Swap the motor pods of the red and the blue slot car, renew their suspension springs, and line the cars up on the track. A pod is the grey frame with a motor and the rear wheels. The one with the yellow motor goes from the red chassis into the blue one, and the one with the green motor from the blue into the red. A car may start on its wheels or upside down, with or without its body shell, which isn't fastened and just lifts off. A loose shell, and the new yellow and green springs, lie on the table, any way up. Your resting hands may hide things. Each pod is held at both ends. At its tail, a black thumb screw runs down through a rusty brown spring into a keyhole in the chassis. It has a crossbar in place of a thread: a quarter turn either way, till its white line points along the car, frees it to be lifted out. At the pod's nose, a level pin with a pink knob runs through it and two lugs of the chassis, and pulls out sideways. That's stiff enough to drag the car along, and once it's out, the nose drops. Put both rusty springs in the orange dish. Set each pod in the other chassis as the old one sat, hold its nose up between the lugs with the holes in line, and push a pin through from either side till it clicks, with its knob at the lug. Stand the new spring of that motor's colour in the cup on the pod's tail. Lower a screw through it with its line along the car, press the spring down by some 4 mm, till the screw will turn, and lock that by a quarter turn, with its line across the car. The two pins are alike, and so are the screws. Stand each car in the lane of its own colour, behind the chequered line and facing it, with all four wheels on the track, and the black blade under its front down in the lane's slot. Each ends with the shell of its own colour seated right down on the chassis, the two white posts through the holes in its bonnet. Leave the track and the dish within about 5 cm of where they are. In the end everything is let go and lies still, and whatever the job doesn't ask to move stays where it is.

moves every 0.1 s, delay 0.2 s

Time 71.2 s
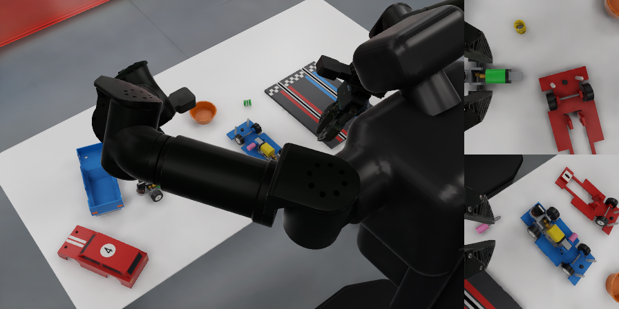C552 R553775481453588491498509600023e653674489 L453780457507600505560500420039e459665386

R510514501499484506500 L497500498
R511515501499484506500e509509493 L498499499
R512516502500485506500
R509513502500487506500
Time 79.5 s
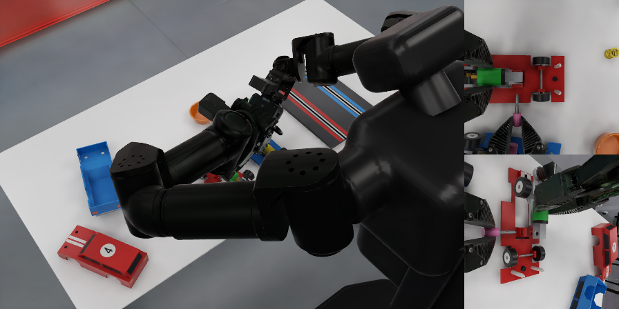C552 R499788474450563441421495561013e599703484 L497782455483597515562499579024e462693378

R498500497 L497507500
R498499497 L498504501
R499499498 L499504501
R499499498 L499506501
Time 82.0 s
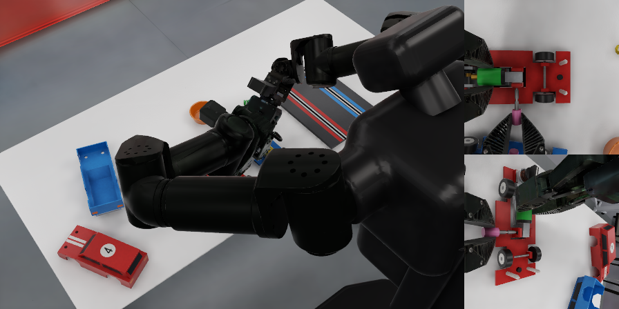C552 R498788472450563440421496561013e599704484 L498788456483598514562499578024e463692381

R496500493
R495500493
R497500495
R498500497
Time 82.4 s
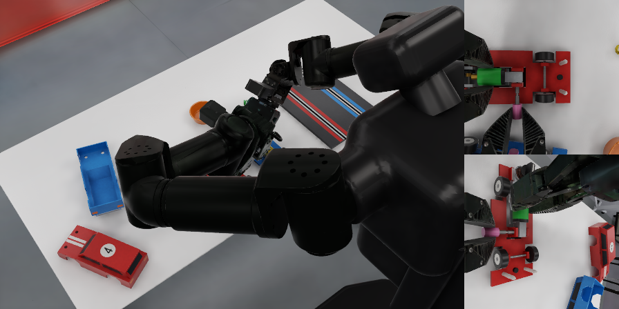C552 R497788470450563441421496562013e599704483 L498788456483598514562499578024e463692381

hold
hold
hold
hold
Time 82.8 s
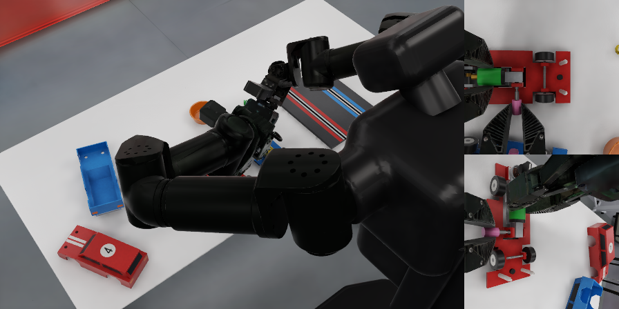C552 R496788469450563440421496562013e598704483 L498788456483598514562499578024e463692381

R499500498
R498500497
R496500495
R495500494
R496500494
R496500493
R496500493
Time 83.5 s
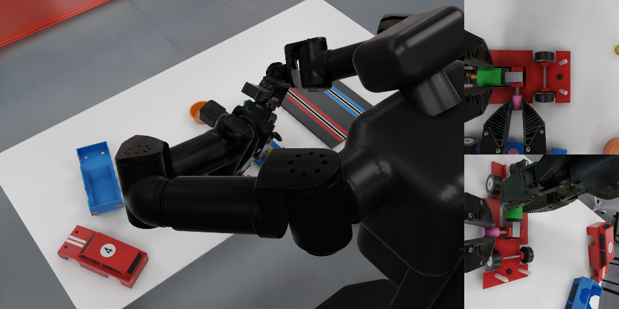C552 R495788468450563441421496562013e597704483 L498788456483598514562499579024e463692381

R495500492
R497500494
R499500496
R499500498
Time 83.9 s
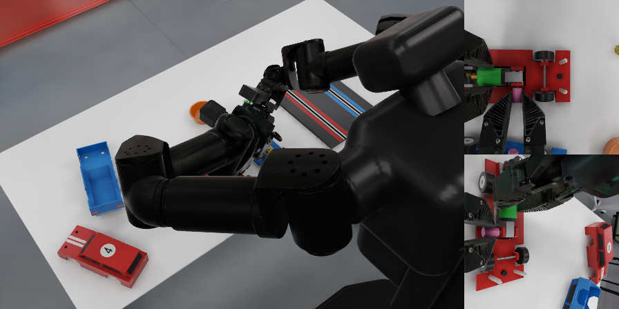C552 R493788466450563441421495562013e597704483 L498788456483598514562499579024e463692381

R500500498
R500500498
R500500498
R500500498
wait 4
R500500499500500500514
R500500499500500500510
R504495504500500500508
R508491511
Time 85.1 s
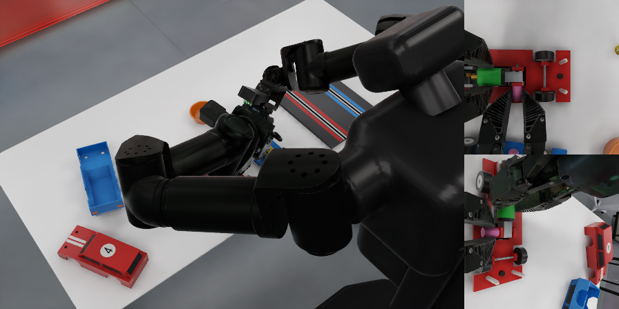C552 R493788465450563441421495561017e597704483 L498788456483598514562499578024e463692381

R510487516
R511484519
R507489514 L499500500500500500514e499493504
R501495509 L499500500500500500511e499492505
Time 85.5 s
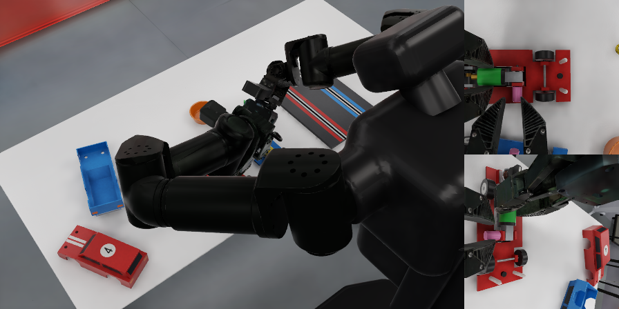C552 R496785467451563440421496561021e600702485 L498788456483598514562499578024e463691381

R499499504 L500492499500500501508
R499499504 L503486497
R499499503 L508479494498500497491
R499499503 L511477491497499496491
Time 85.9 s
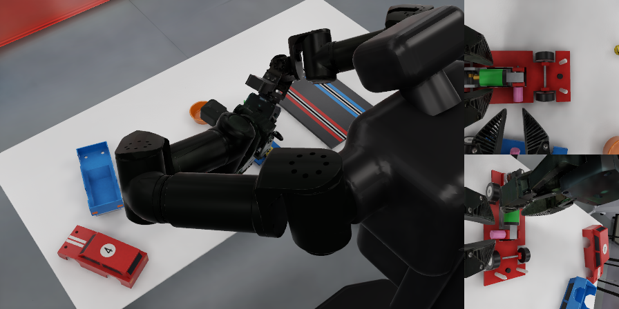C552 R497783469450563440421496561022e602701486 L498786455483598514562500578033e462690382

R499499503 L510480494498499497493
R500499502 L511488493498499496500
R500500502 L510493492497499495500
L509495492497499496500e497488503
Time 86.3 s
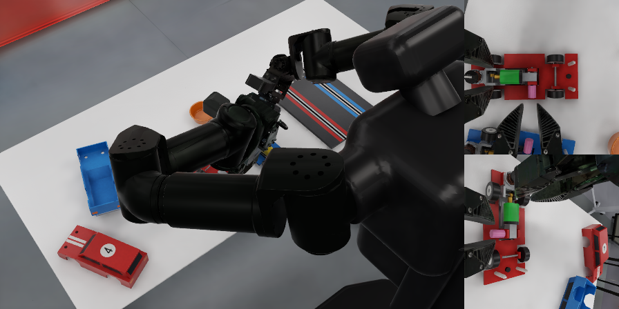C552 R497783470450563440421496561022e602701486 L503778452488599510562500579025e461687381

L507496494498499497500e498486505
L505497494498500498500
L505498494498499498500
L505498495498499498500
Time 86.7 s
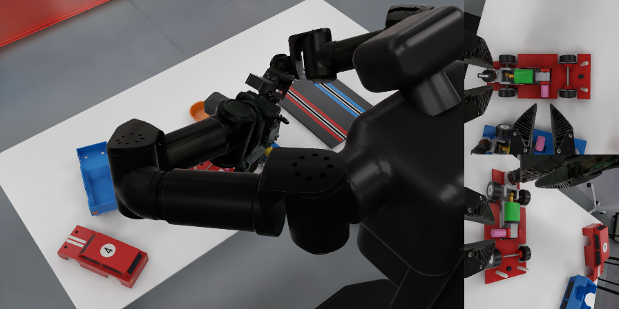C552 R497783470450563441421496562022e602701486 L507776449493600507561499580025e460684381

L504498495498499498500
L505498495498499498500e499491503
L503499496e499490504
hold
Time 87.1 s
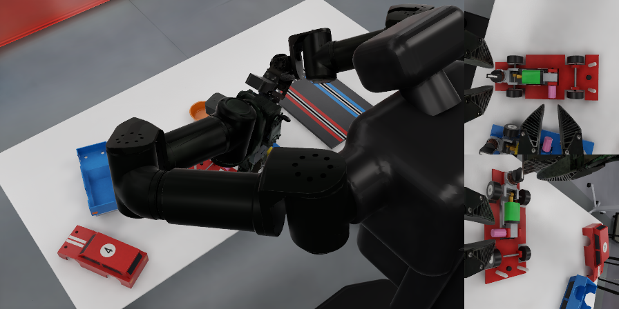C552 R497783470450563441421496562022e602701486 L509775447496600504560499580025e460683381

hold
hold
hold
hold
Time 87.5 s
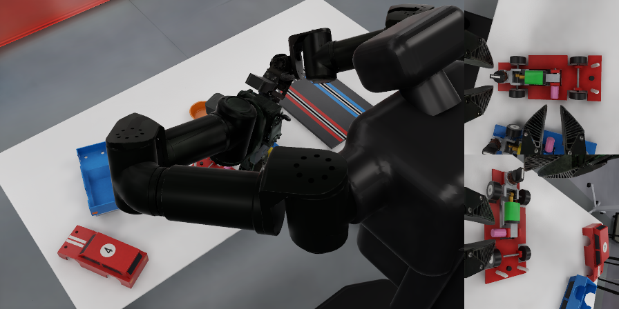C552 R497783470450563441421495562022e602701486 L509775447497600503560499580025e460682382

hold
hold
hold
L500508500500505500500
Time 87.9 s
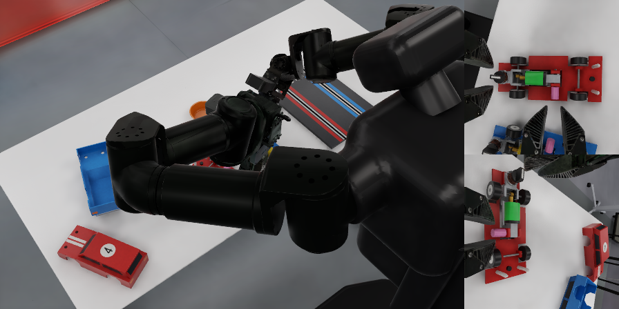C552 R497783470450563441421495562022e602701486 L509775447497600503560499580025e460681382

L501516501500509500500
L498519500499506500500
L498518499
L499511499
L500505498
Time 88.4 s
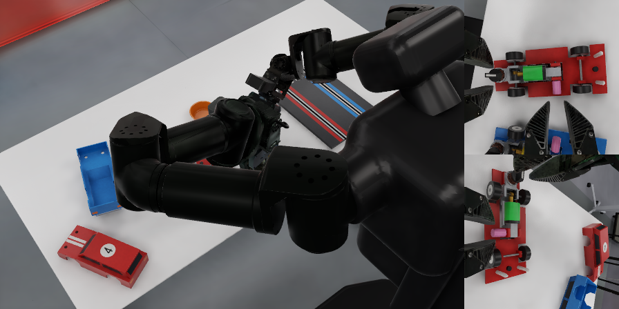C552 R497783470450563441421495562022e602701486 L509780447497600504566499575025e460682383

L500502499500500500475
L500502499500500500475
L500502499500500500484
L499501499500500500495
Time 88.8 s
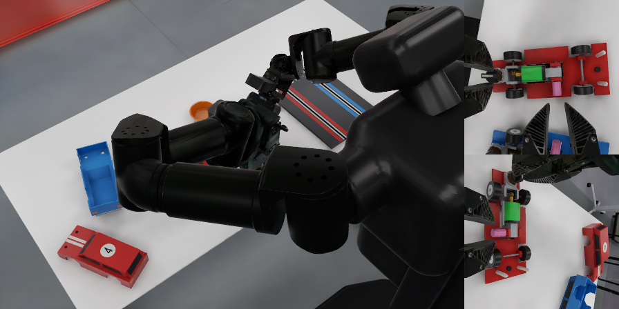C552 R497783470450563441421495562022e602701486 L509782447497600503566499575011e461683384

L500498499500500500495
L500494499500500500495
R502499497500501498512 L500485500
R503499494501503496512 L499478502
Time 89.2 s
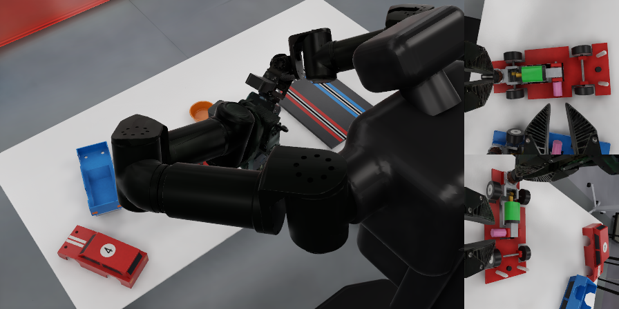C552 R497783470450563441421495562022e602700487 L510782447498600503566499575006e461683383

R507497487503507492509 L495471500502502500495
R512497480503510489500 L491468496502505500495
R513494476504510489500 L483473491504510500494
R513495476504510489500 L476479487506515501494
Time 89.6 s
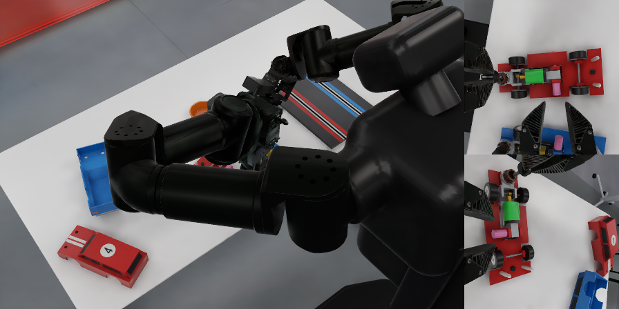C552 R499782468450569448428500569032e606697489 L509774445498600503568499573006e459679380

R509495482502505493500 L480487489504510501494
R508495483503507493500 L482489489504511501494
R510497484505513490500 L479487487506516501494
R509493477505512490500 L476486486507517502494
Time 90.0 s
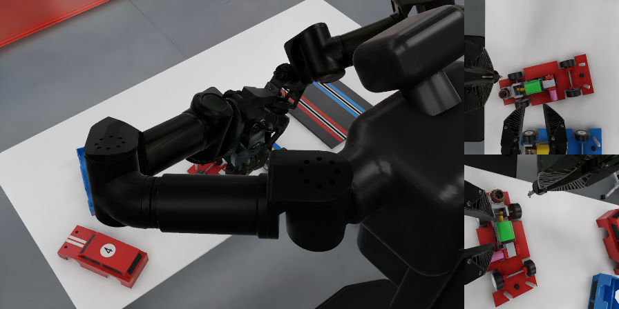C552 R503781461454578458439506579033e608693492 L501766440499600510580495560006e455673369

R507493479505513490500 L478486487507517502494
R506494481505513491500e485519489 L481488488506517502494
R505496483505513492500e484524485 L482489490506516503494
R501497486501508496500 L489492495504509502494
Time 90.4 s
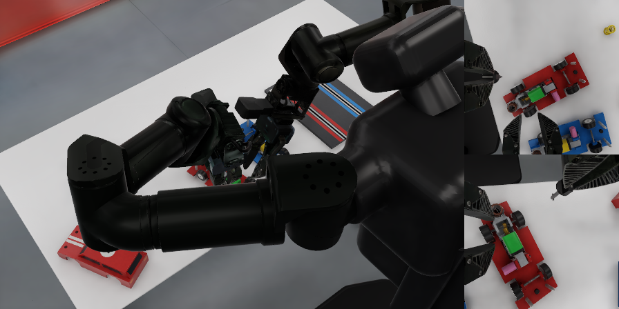C552 R508780455460588476459507591033e605694490 L493762434500598519593492536006e453668356

R501498489502508496500 L491492497504509502494
R505499494505512494500 L491492496506513503494
R502499488502508496500 L491493496505510503494
R501500492502507497500e491501497 L493494497504508502494
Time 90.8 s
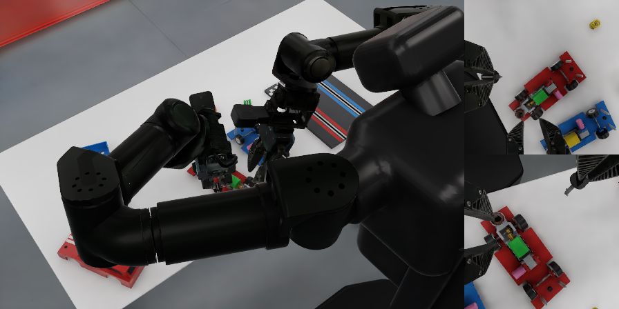C552 R510779451465593488475503597033e600700486 L489759431501597525598494518006e453666349

R503500494503508497500e492496500 L494494498504508502494
R504501496504507496500 L494494498503508503494
R504501495503507496500 L494494498503508503494
R502501495502504498500 L495495500503505502494
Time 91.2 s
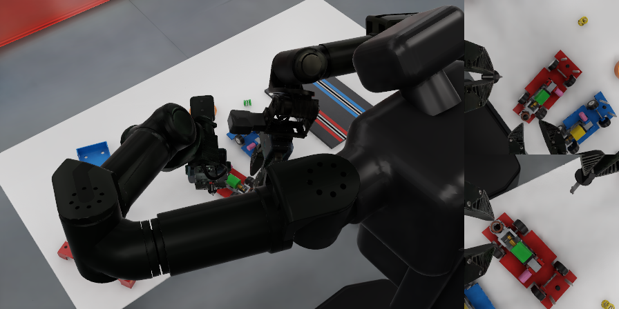C552 R510778448468595496487500599033e596703483 L486758429502595530600496505006e454666343

R503503496501502498500 L496495500503504501494
R503502496501503498500 L496495499503506502494
R501501497 L496496500502503502494
R501502497e499496502 L499497501
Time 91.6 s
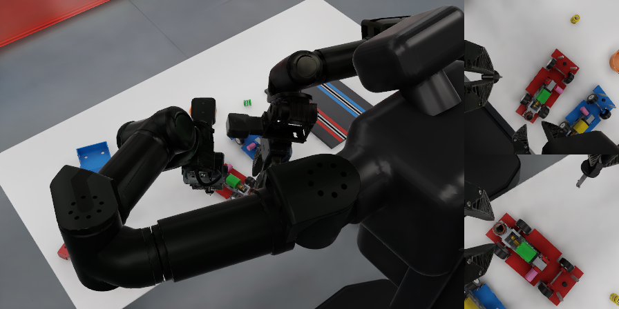C552 R511778447471596501494497600033e594703482 L484757428502594533600499496007e455666340

R502502499e500496503 L499498501
R502501500 L499498501
R502501499 L499498502
L499498502
